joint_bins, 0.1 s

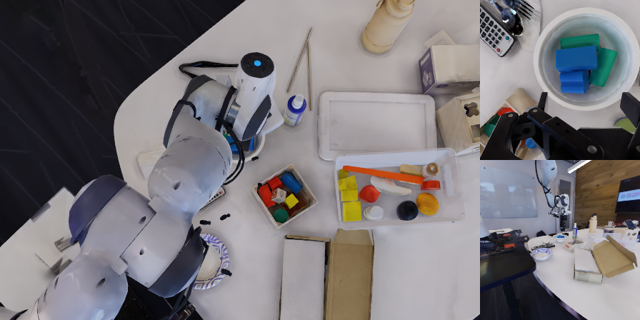R joints 4 56 12 -87 -19 131 77, 633 151 115, -15 -9 -98, 77 61 -17, 88. Camera 404 -88 1428, 12 14 -98, 76 -64 0

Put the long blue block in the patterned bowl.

128 128 128 127 128 129 128 255
